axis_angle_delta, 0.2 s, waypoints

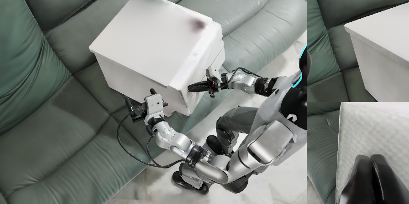R 316 -10 717, 69 71 -15, 69 -71 -16, 0. L 392 179 868, 91 -37 -17, -40 -89 -20, 77. Camera 47 502 1900, 26 -30 -92, -77 -64 -1

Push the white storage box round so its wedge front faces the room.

right position: 1.8 1.6 1.3; rotation: -0.62 -0.79 -0.02 3.4
left position: 0.0 0.0 0.0; rotation: -0.16 0.98 0.08 0.1; gripper: 7.8
